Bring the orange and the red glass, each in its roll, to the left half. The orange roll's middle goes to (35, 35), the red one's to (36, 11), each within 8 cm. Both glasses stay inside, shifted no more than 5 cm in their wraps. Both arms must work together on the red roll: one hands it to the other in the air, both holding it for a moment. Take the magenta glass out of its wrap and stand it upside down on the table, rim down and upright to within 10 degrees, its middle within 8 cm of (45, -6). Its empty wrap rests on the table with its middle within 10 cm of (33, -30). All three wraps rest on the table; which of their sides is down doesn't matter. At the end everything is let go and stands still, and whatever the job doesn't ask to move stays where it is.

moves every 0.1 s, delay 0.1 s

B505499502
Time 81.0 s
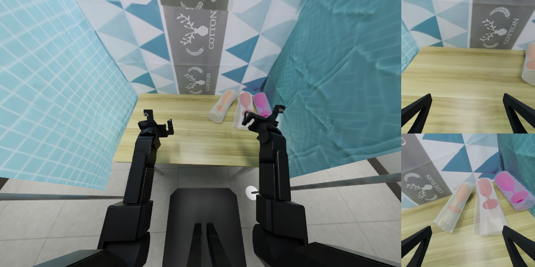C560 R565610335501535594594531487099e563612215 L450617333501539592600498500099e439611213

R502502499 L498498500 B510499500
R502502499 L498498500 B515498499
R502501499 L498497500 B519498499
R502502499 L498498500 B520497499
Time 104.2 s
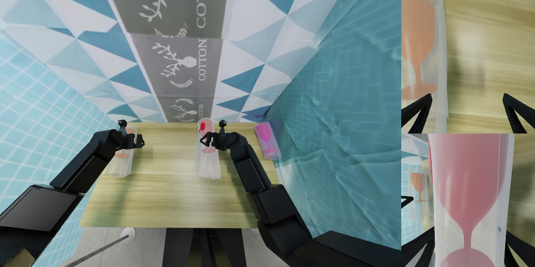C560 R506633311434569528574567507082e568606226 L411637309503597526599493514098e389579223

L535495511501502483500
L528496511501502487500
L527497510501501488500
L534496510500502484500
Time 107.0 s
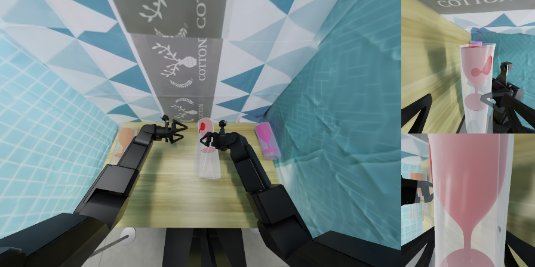C560 R506633311434569528574567507082e568606226 L480628324594529519530404501098e418597239

L513499505499500495500
L513498505500501495500e503498510
L513498505500501495500e502498511
L512500504499501496500
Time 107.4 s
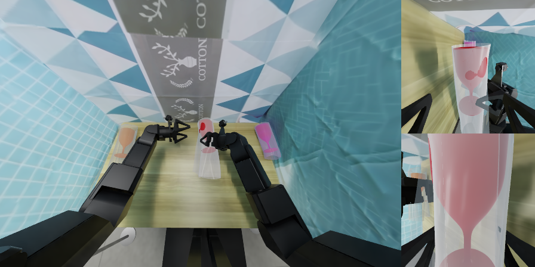C560 R506633311434569528574567507082e568606226 L483627324595524518524403501098e420598241

L509499504499500496500
L507500503
L507498503
L506497503
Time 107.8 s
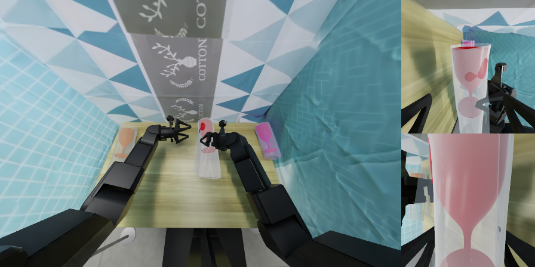C560 R506633311434569528574567507082e568606226 L484628324596522518522402501098e420598242

L506497503
L506497503
L505499503
L503499501
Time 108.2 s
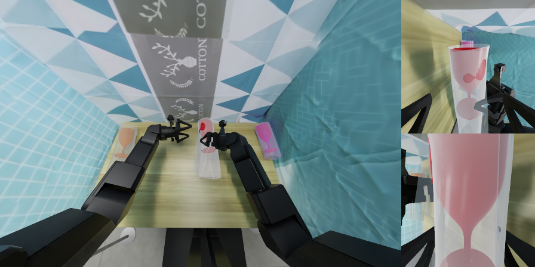C560 R506633311434569528574567507082e568606226 L485627325596521517521402501098e421598242

hold
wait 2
L515502503
L529505505500499501500
L527503504
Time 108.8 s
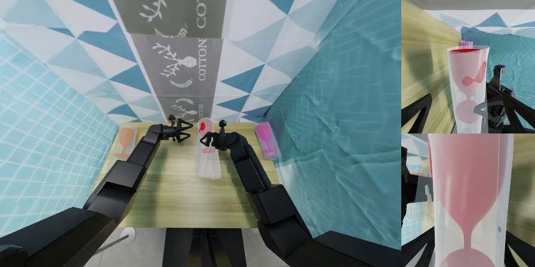C560 R506633311434569528574567507082e568606226 L489628326596521518521402501098e423598244

L524502503
L520505506
L520506506499499501500
L515504502
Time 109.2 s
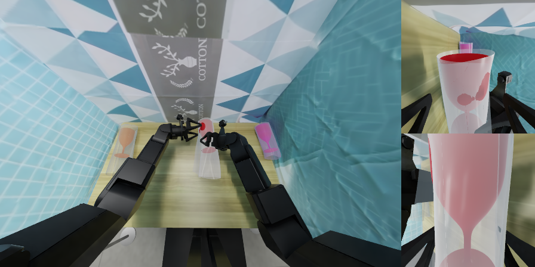C560 R506633311434569528574567507082e568606226 L498629328596521519521402501098e428599246

L513503501
L509504503
L510503503
L510502502
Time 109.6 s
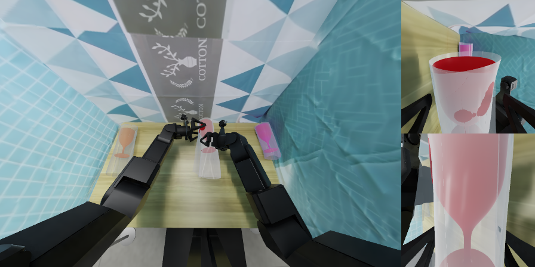C560 R506633311434569528574567507082e568606226 L504630329596520519520402502098e432600248

L506503501
L505503502
L506503502
L508502502
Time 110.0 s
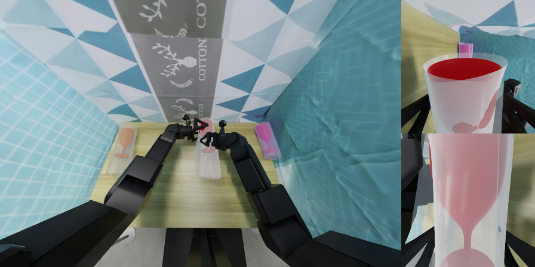C560 R506633311434569528574567507082e568606226 L506630329596521519520402503098e434600249

L507502502
L503502501500499500495
L500501501500499501495
L499501500500500501492
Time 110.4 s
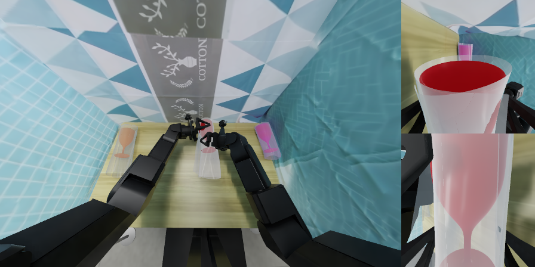C560 R506633311434569528574567507082e568606226 L509631330596520519520402502096e435600250

L499500500500500500492
L499501500500500500492
L500500500500500500492
L500499501500500500492
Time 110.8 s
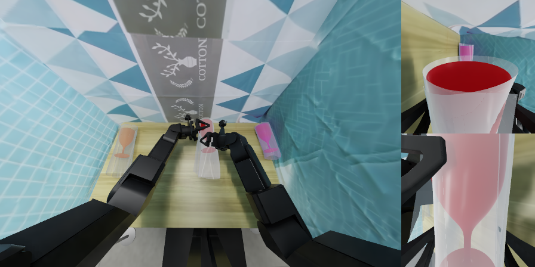C560 R506633311434569528574567507082e568606226 L509631330596521520521402503086e435600250

L500498501500500500492
L500499500500500500495
L500499500500500500506
hold
